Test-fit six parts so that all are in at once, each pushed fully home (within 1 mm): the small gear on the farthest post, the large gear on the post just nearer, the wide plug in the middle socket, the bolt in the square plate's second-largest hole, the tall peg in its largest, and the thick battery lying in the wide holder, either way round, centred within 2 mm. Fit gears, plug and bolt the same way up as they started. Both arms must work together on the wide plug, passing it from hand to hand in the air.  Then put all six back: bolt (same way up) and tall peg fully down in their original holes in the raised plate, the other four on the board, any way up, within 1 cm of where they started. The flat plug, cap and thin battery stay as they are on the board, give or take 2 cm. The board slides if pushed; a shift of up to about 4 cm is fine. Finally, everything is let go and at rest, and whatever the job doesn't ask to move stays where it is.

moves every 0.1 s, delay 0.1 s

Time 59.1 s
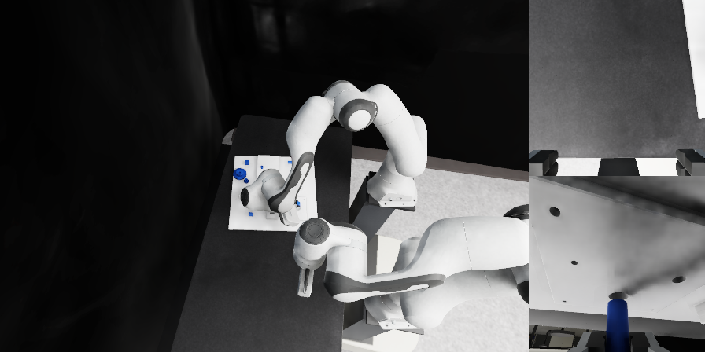C559 R535816401576562518477501597015e566697432 L529756316504600499520500598078e640667296

R503503502
R503504502
R503503502
R503503502
R503505502
R503506502
R503506502
R503506502
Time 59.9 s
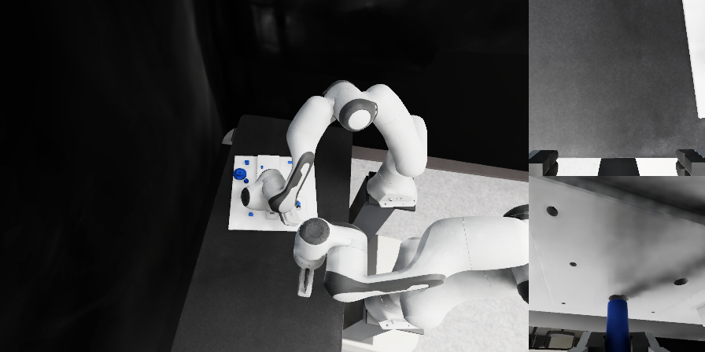C559 R536817401576563518477501597015e567696432 L529756316504600499520500598078e640667296

R502506502
R501507502
R501506502
R501506502
R500505501
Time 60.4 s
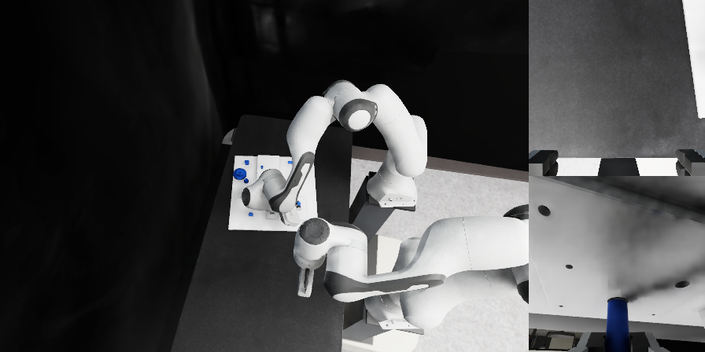C559 R536818401576563517477501597015e567696432 L529756316504600499520500598078e640667296

R500505501
R499505500
R499505500
R498505501
R498505500
R497505500
R496505499
R496505499
R496505499
R497505499
R498505500
R499506500500500503490
R501507500499500507490
R502507500498500510490
R503505501498499512490
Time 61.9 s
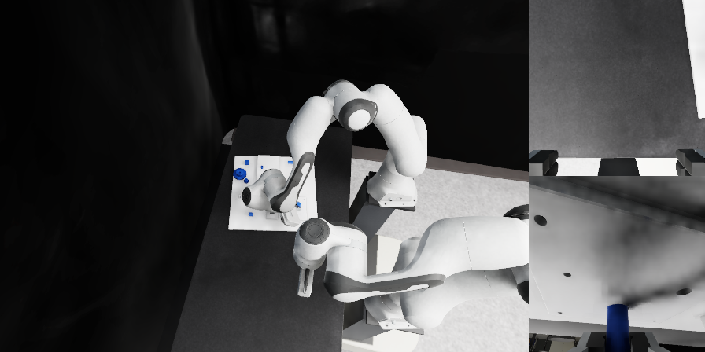C559 R536820401574565516478501597015e567696432 L529756316504600499520500598078e640667296

R503502501498499510490
R502501500499498508490
R502501500500498505490
R502501500500498503490
R501500500500498503490
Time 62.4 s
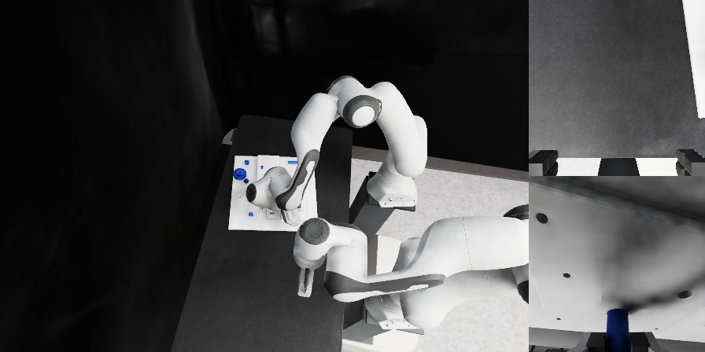C559 R536820401569571514478502598015e569693433 L529756316504600499520500598078e640667296

R501500500500498503490
R501500500
hold
hold
hold
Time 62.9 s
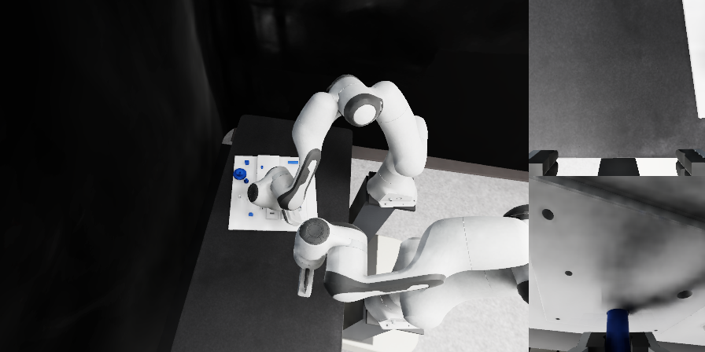C559 R536820401567573515476502597015e570692433 L529756316504600499520500598078e640667296

hold
hold
hold
R500499500501501499517
R500498500501501499517
R500497500501500499516
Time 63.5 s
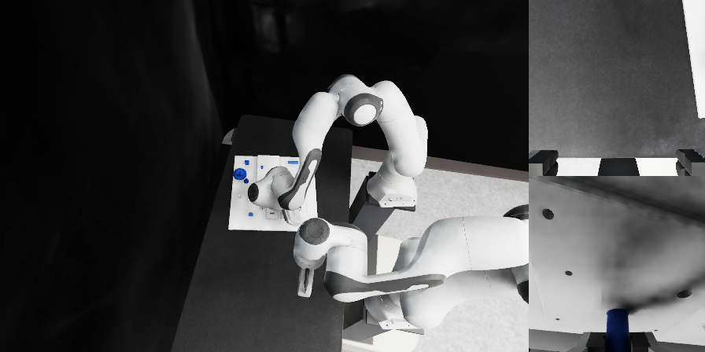C559 R536820401567573515477501597023e570692433 L529756316504600499520500598078e640667296

R500496500
R500491501
R500487502
R500475503
R500464504
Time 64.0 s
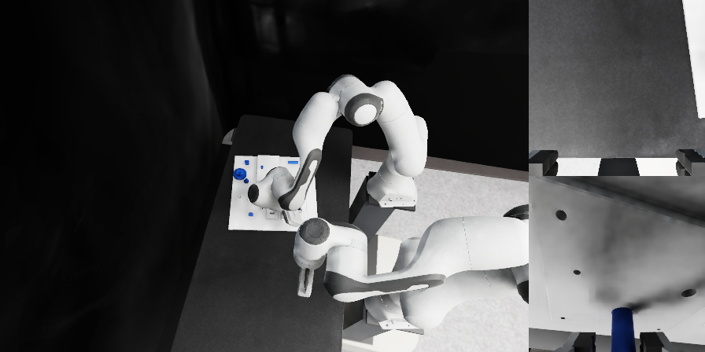C559 R536819400566573515476501597029e571691433 L529756316504600499520500598078e640667296

R500460506501501499500
R500461507500502500500
R494469515499505503500
R489477522498507506500
R479486535498510512500
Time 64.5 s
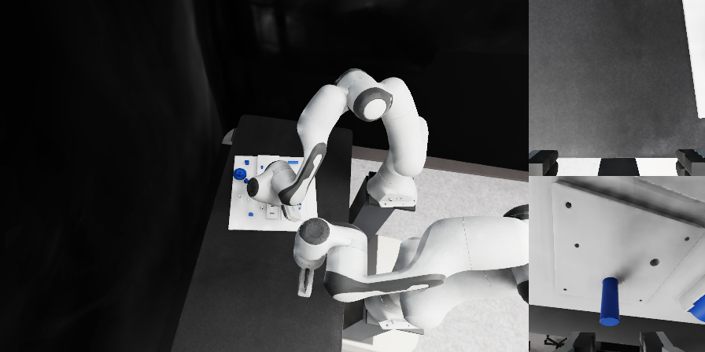C559 R533810403563576517476498597029e576686434 L529756316504600499520500598078e640667296

R471493545497512516500
R463498557497514521500
R458500566498515524500
R455500570498515525500
R455500571499514526500
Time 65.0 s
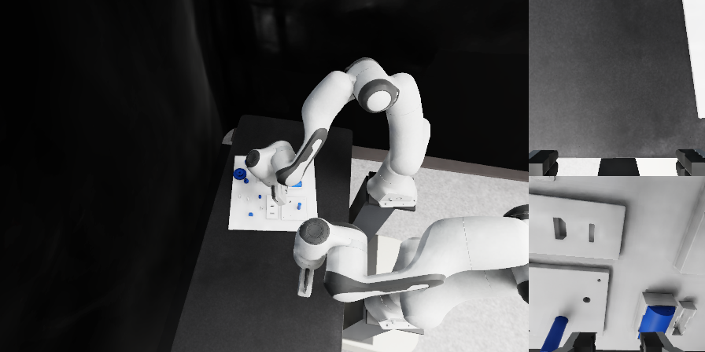C559 R519810420543590505495497600029e582681440 L529756316504600499520500598078e640667296

R458499565500512524500
R461500559501511522500
R467500550501509518500
R470502543501508516500
R476506534501507512500
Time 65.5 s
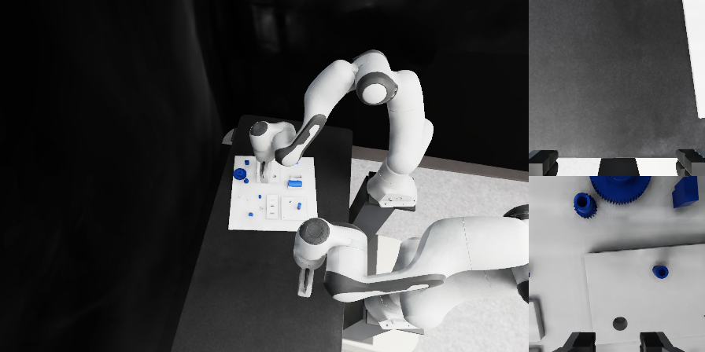C559 R503810443512599499513499599029e585681447 L529756316504600499520500598078e640667296

R480510529500506510500
R484518522500505506500
R487524517500504504500
R490524512
R491523509
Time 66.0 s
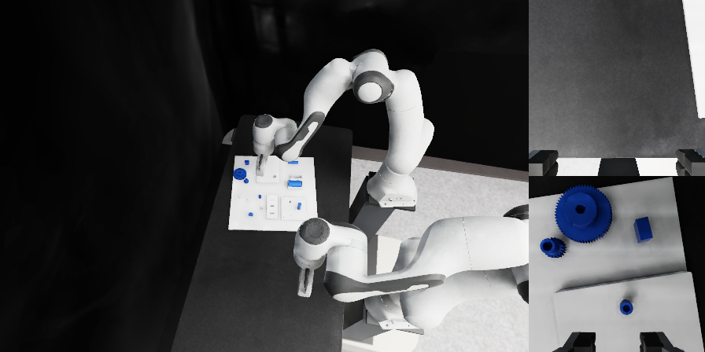C559 R498813451499600499519501598029e584683450 L529756316504600499520500598078e640667296

R492516508
R491511508
R490507508
R490505508
R490505508
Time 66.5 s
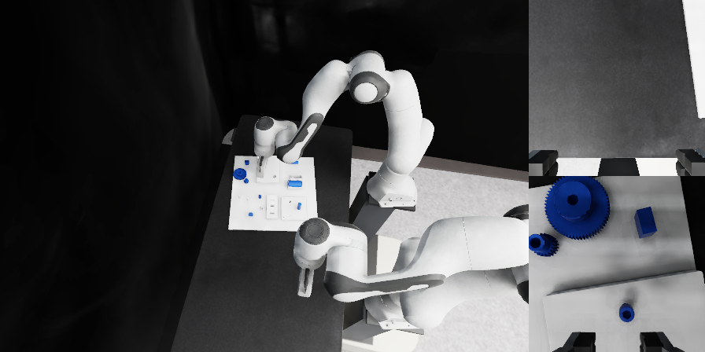C559 R498816451499600498520502598029e582685452 L529756316504600499520500598078e640667296

R490505508
R491506507
R494506504
R497504502
hold
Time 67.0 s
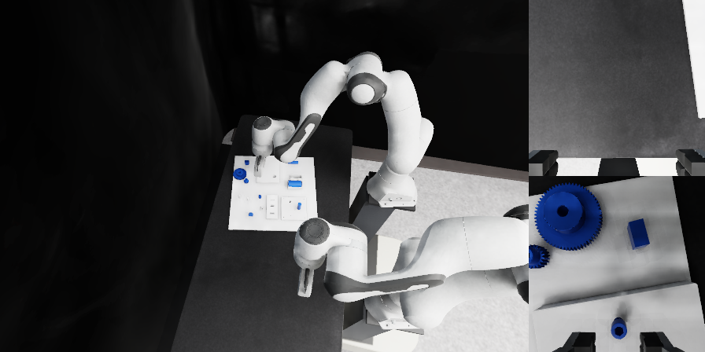C559 R496817453499600499521501598029e581686452 L529756316504600499520500598078e640667296

hold
R502497500
R502497500
R502497500
R502497500
R502497500
R502497500
R502497500
R502497500
R503501500
R503506501
R503510501
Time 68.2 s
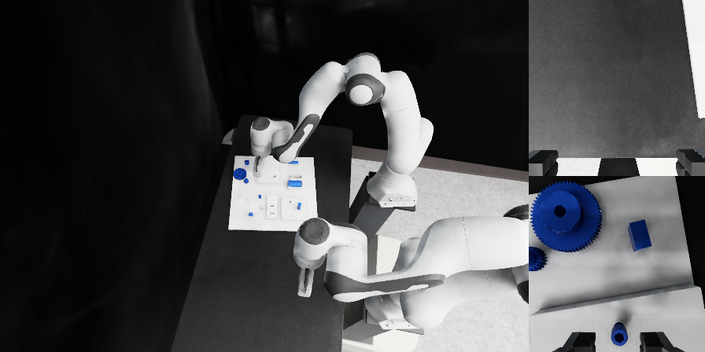C559 R495818453500600499521501598029e580687452 L529756316504600499520500598078e640667296

R503515500
R503516499
R502517498
R501515497
R499513497
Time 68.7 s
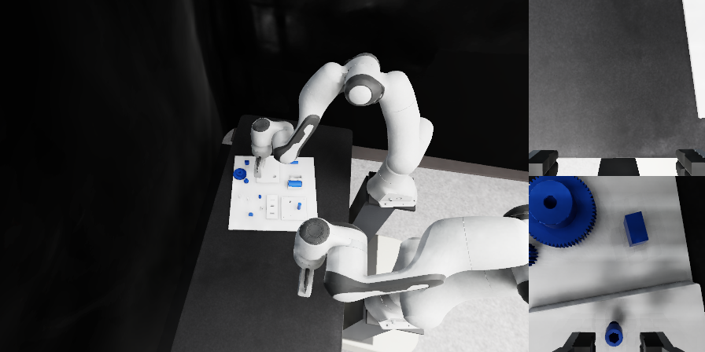C559 R497820454501600500521499598029e580688452 L529756316504600499520500598078e640667296

R498511498
R498510498
R498509498
R498509498
R498509498
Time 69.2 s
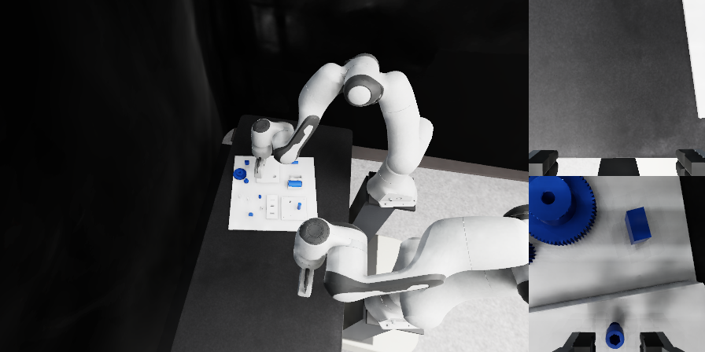C559 R497821454501600500521500598029e579689453 L529756316504600499520500598078e640667296

R499507499
R499504500
hold
R498498501500500500471
R498497501501500500471
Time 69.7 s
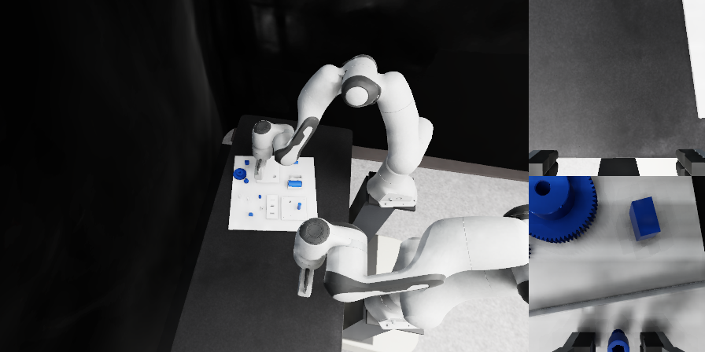C559 R497823453500600499521501598022e578690453 L529756316504600499520500598078e640667296

R498497501501500500487
R498497501501500500490
R498497501500500500490
R498497501500500500490
R499499501
R499501501
R499501501
R499501501
R499501501
R499501501
R499501500
R499501500
R499501500
R499501500
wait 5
R499498500
R499494500
R499490500
R499486500
R499476500
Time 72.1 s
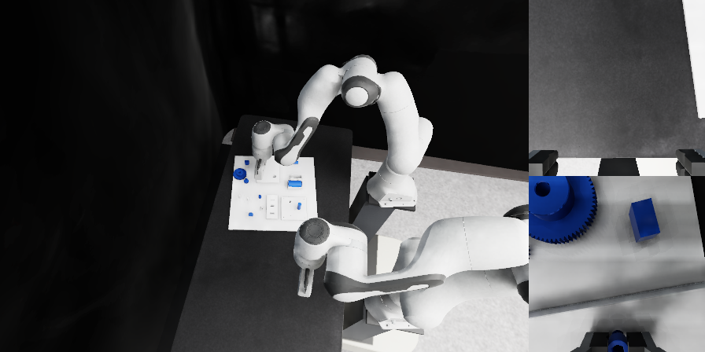C559 R497823453500600500521500598011e578690453 L529756316504600499520500598078e640667296

R499467500
R506460490500498500490
R513456481499496500490
R529463462499492499490
R548474446498489497490
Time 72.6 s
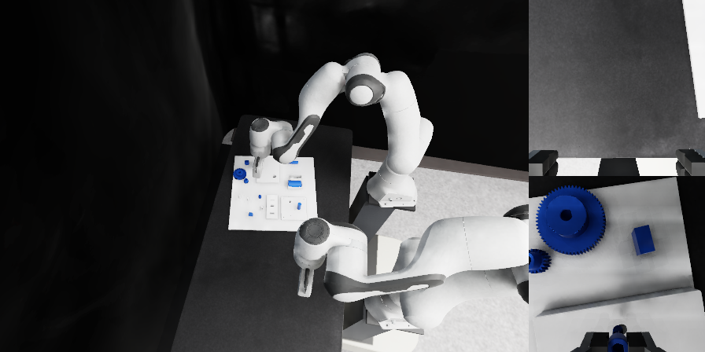C559 R494816451499600501519499598011e580687451 L529756316504600499520500598078e640667296

R566485434498486494490
R574491429499484494490
R573492433499484494490
R569492438500484495490
R561493450500487496490
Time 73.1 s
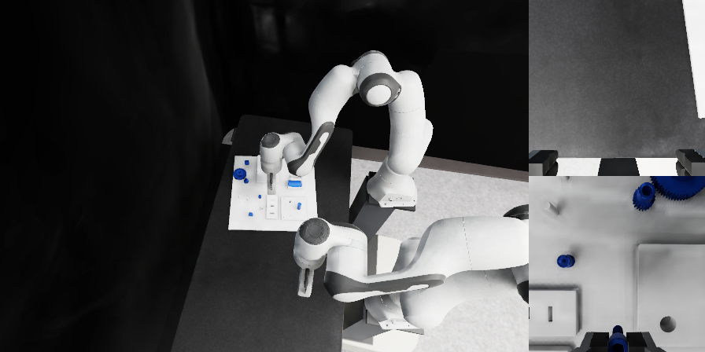C559 R509813426504600499501501600011e586679444 L529756316504600499520500598078e640667296

R555496459501489497490
R547500471501492498490
R541504479501494498490
R534509487501496499490
R529514492501497499490
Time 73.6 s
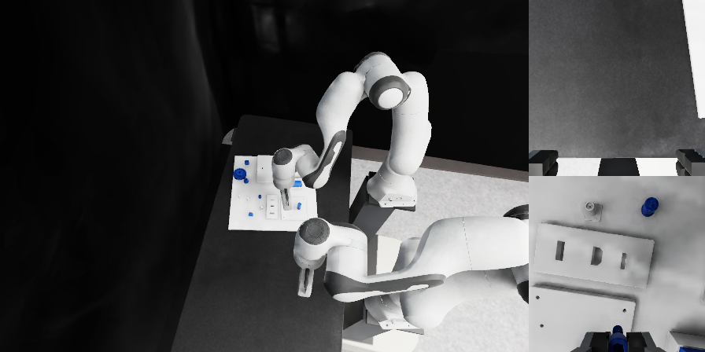C559 R521814411507600500488501599011e588676437 L529756316504600499520500598078e640667296

R524515498
R520516500
R518513501
R516510500
R515507500
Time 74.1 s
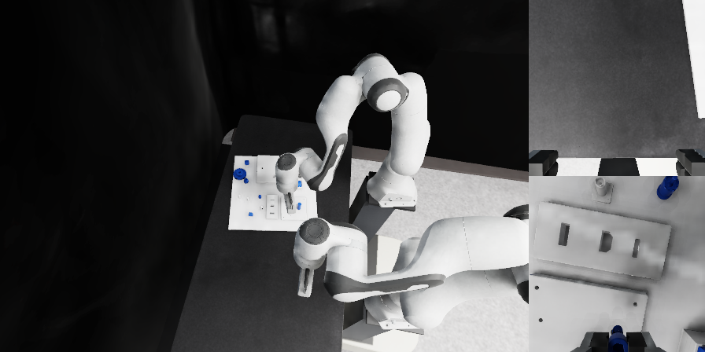C559 R523817409507600501486500599011e587677436 L529756316504600499520500598078e640667296

R515505500
R514504500
R514504500
R513503500
R511502500
R506500501
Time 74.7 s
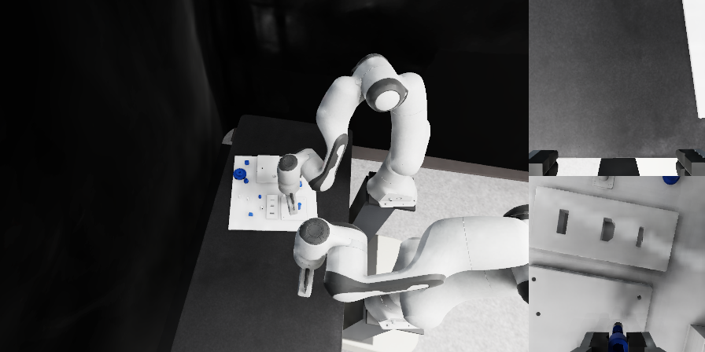C559 R526819409508600500486501599011e586677437 L529756316504600499520500598078e640667296

R503499501
R500497502
R499497502
R499497502
R499497502
R499497502
R499497502
R499497502
R500498501
hold
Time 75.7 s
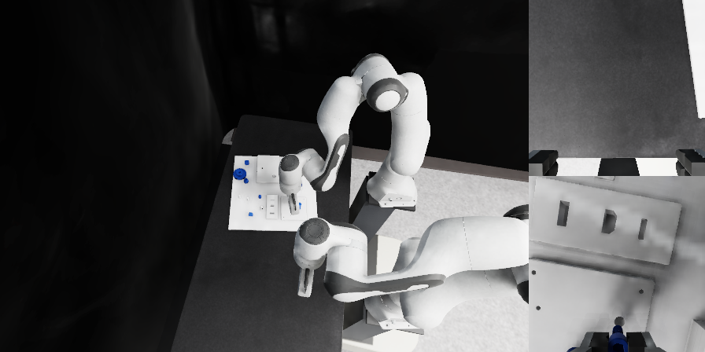C559 R527819409508600500486501599011e586677437 L529756316504600499520500598078e640667296

hold
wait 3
R502503501499500507490
R502505502497501515490
R503506501497501513490
R506505500498501508490
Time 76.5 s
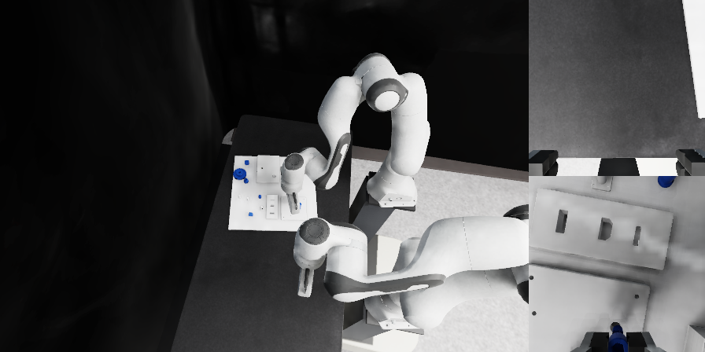C559 R527820410499600499486501599011e586677437 L529756316504600499520500598078e640667296

R503502497
R498499495
R497498495
R497498496
R498500498
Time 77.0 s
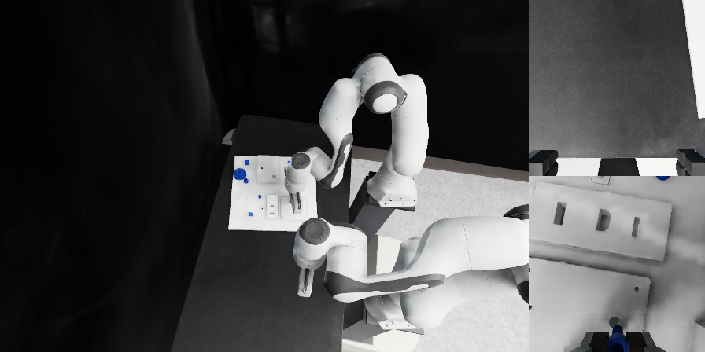C559 R528821410495600498487501599011e586677435 L529756316504600499520500598078e640667296

R499502498
R499504499
R499505499
R499506499
R499506499
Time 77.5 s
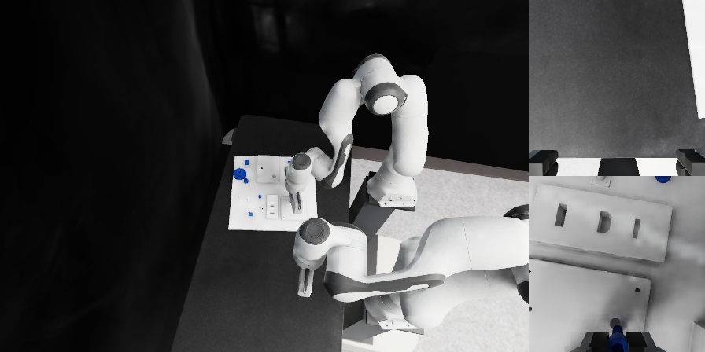C559 R528821410494600499487501599011e586677434 L529756316504600499520500598078e640667296

R499506498
R499506498
R499506498
R498506498
R498506497
R498506497
R497506497
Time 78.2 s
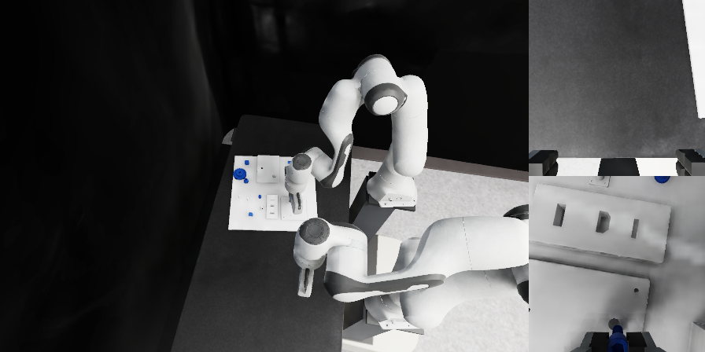C559 R528821410494600499487500599011e586677434 L529756316504600499520500598078e640667296

R496506497
R495507497
R494507497
R494507497
R494507497
R496507498
R497507498
R498508499499500501490
R499509499499500503490
R500510499498500505490
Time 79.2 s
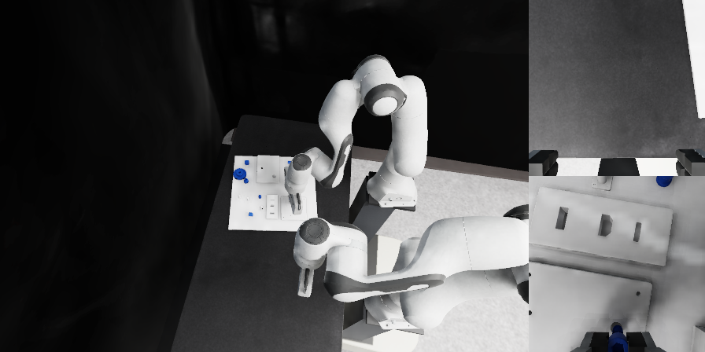C559 R527821410492600499486500599011e585678433 L529756316504600499520500598078e640667296

R502511499498500506490
R502508500499500504490
R501505500
R501502500
hold
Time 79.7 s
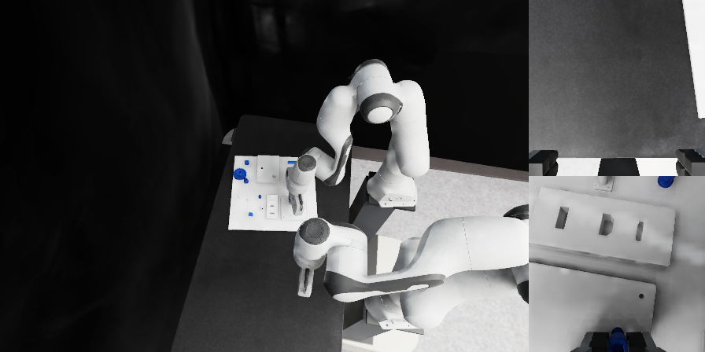C559 R527824410486599497486501599011e582679429 L529756316504600499520500598078e640667296

hold
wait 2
R500500500500500499517
R500498500500500499517
R500497500500500499516
R499495501
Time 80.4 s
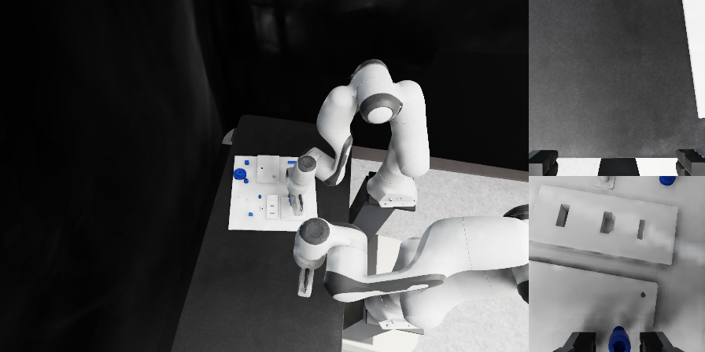C559 R528824409487599497486501599029e582679429 L529756316504600499520500598078e640667296

R498490502
R498485503
R497474504
R496463505
R487458513501502500522
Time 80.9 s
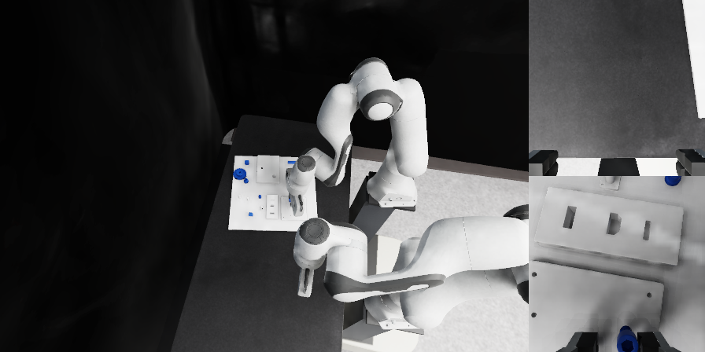C559 R527822408488599496486503599025e584678432 L529756316504600499520500598078e640667296

R481458522502503500522
R467468534503505498511
R455478542503506497500
R440486546502508496500
R430492546500509495500
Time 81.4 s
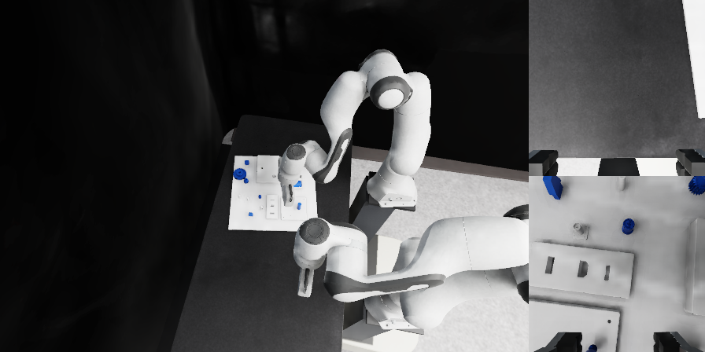C559 R517812417489599499493500600047e589675438 L529756316504600499520500598078e640667296

R424498543498509495500
R422503541496509494500
R425506538496508494500
R428506537495508494500
R436506532495507495500
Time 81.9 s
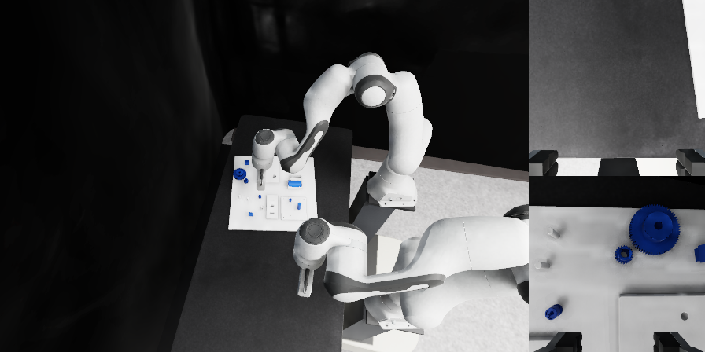C559 R492810435494600504505497600047e582683446 L529756316504600499520500598078e640667296

R443505528496506496500
R454505521496504497500
R462505515496503497500
R470508508496502498500
R476511504496501498500
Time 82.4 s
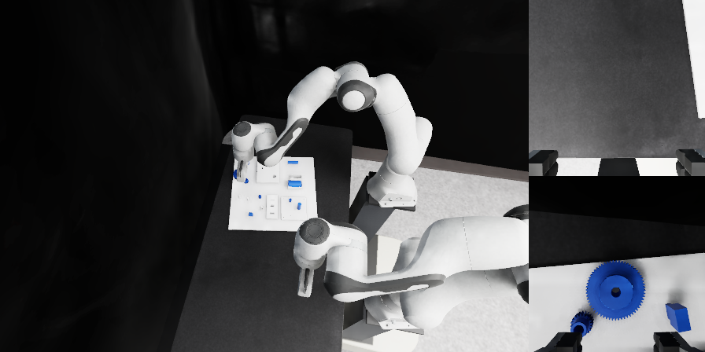C559 R475814447498600503513497599047e573695451 L529756316504600499520500598078e640667296

R482510500496500498500
R487508498496499499500
R490502497497499499500
R492497497497498500500
R493493497497498500500
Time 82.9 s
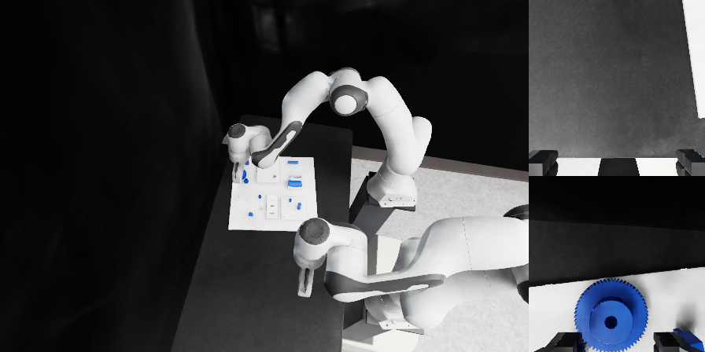C559 R472820448500600502515498599047e569701453 L529756316504600499520500598078e640667296

R493491498497498500500
R493491498
R493491498
R494492498
R497495498
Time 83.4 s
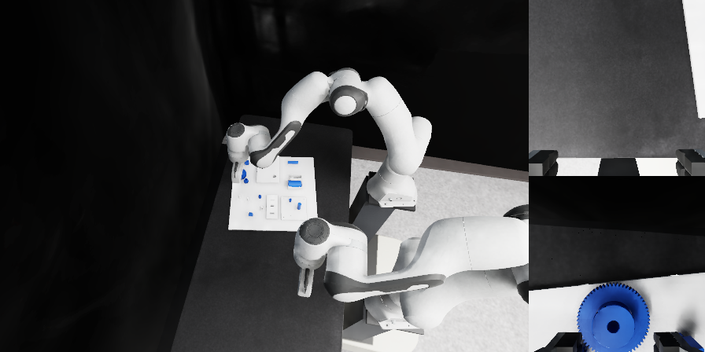C559 R471819447499600500514500599047e569702452 L529756316504600499520500598078e640667296

R499497499
hold
hold
R502499501
hold
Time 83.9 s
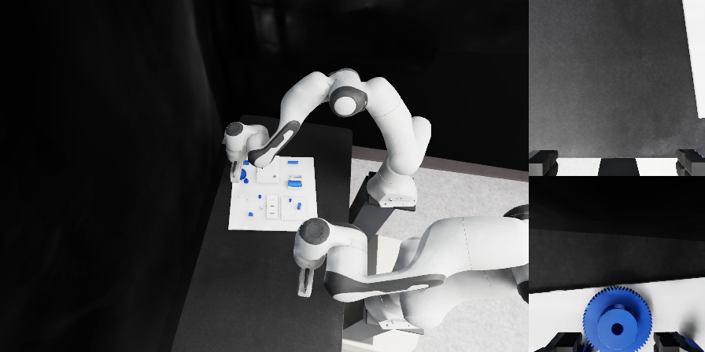C559 R470818447500600499513501599047e568702452 L529756316504600499520500598078e640667296

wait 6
R502504499
R502509499
R502515499
R502520499
R500521498
R499520497
R497516497
R495512498
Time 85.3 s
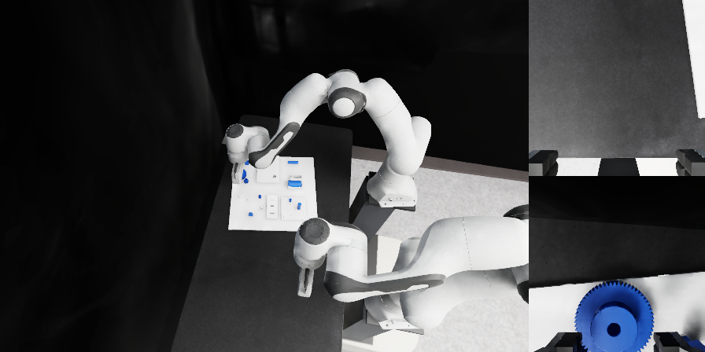C559 R471821447502600499513500599047e568703452 L529756316504600499520500598078e640667296

R495509499
R494508499
R494508499
R494508499
R495507499
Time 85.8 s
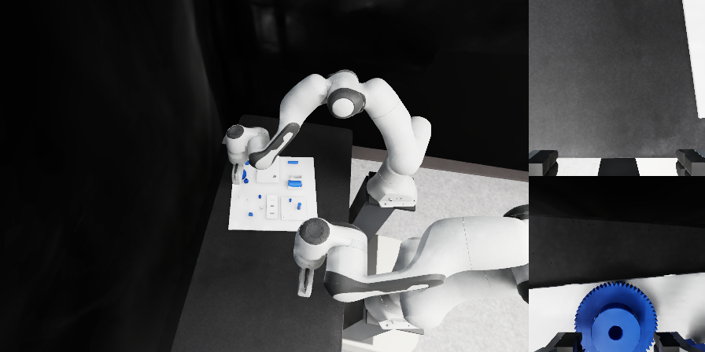C559 R471822447501600499513501599047e567703452 L529756316504600499520500598078e640667296

R496506500
R497504501
R497501502
R498499502502500501460
R499499501502500500460
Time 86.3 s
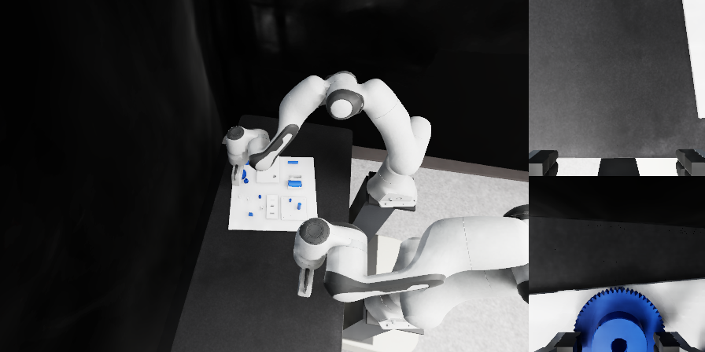C559 R470824447500600498513502599040e567705452 L529756316504600499520500598078e640667296

R500499500501501500468
R500499500501501500468
R501499500500501500468
R501500501
R501501500
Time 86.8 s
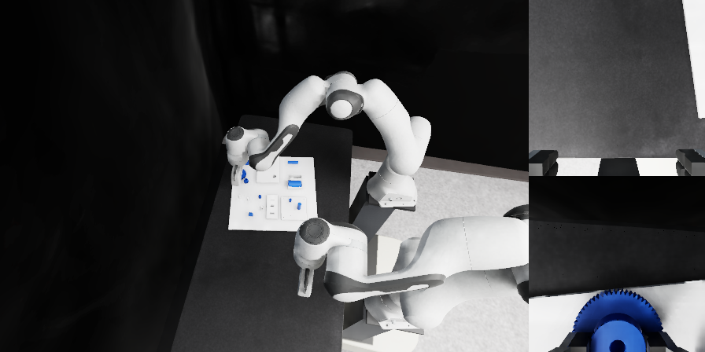C559 R470824447499600500514500599033e566705452 L529756316504600499520500598078e640667296

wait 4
R501496500
R501491500
R502479496500499500490
R503467492
R509463478500496501490
R516462465500493500490
R526471449500491500490
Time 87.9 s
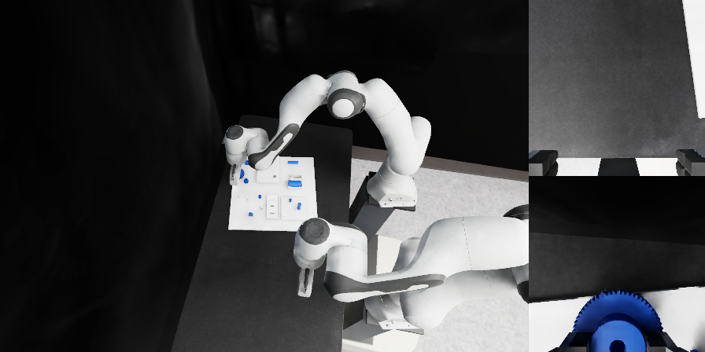C559 R468819444497600500512501599033e567703451 L529756316504600499520500598078e640667296

R533481439501489500490
R535488440501489501490
R533492445501489501490
R529494457501491501490
R525495468501493501490
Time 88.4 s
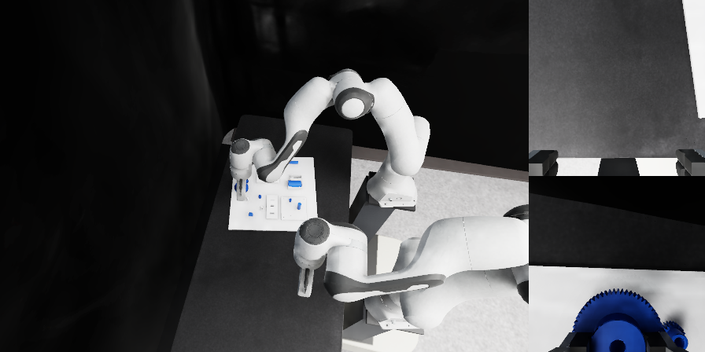C559 R475816420496600498498502600033e569696444 L529756316504600499520500598078e640667296

R521497478501495501490
R518500485501496501490
R515502492501497501490
R513503497
R511501501
